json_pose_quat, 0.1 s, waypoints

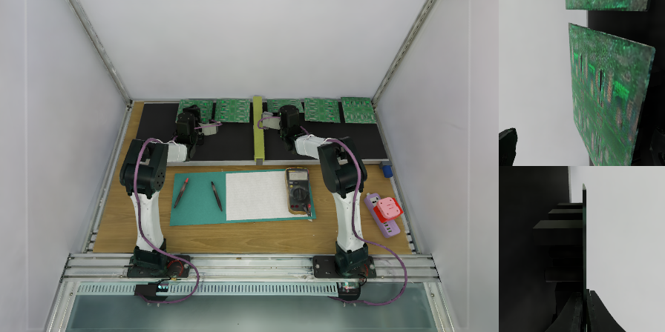R 586 -135 110, 93 0 -38, 38 1 93, 2. L 572 229 99, 94 -1 -34, -34 1 -94, 85. Camera -164 7 950, 51 0 -86, 0 -100 0
{"right": {"position": [0.586, -0.135, 0.110], "rotation": [0.398, 0.584, 0.589, 0.392], "gripper": 0.002}, "left": {"position": [0.572, 0.229, 0.099], "rotation": [0.405, -0.575, 0.582, -0.408], "gripper": 0.085}}

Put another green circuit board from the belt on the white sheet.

{"right": {"position": [0.586, -0.128, 0.106], "rotation": [0.400, 0.570, 0.586, 0.414], "gripper": 0.000}, "left": {"position": [0.574, 0.228, 0.104], "rotation": [0.404, -0.575, 0.585, -0.405], "gripper": 0.086}}
